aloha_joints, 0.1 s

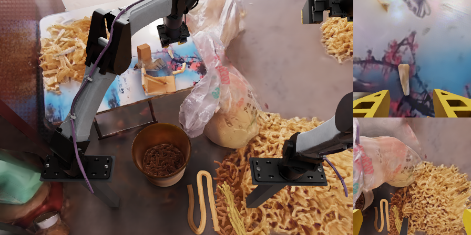R joints -12 77 99 -82 -5 -12, 279 -355 317, 50 -1 -87, 1 -100 2, 93. L joints -34 144 132 -64 -13 -48, 473 40 60, 33 6 -94, 27 -96 4, 37. Camera -244 0 718, 51 2 -86, 2 -100 -1
[-0.588, 2.512, 2.312, -1.121, -0.232, -0.842, 0.40, -0.207, 1.342, 1.722, -1.434, -0.088, -0.207, 1.00]

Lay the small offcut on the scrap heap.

[-0.594, 2.544, 2.281, -1.088, -0.277, -0.840, 0.41, -0.207, 1.342, 1.722, -1.434, -0.088, -0.207, 1.00]
